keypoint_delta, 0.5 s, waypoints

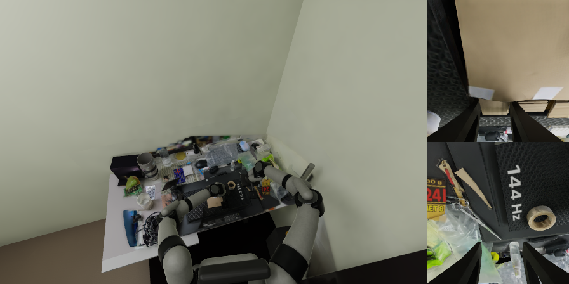R 181 1032 533, -2 98 18, -100 0 -9, 39. L 13 1163 547, -10 94 34, -97 -1 -25, 29. Camera 1222, -2 77 64, 100 2 0

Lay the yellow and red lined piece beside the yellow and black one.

R500500500504500501495500500 L500491501495501496504501499
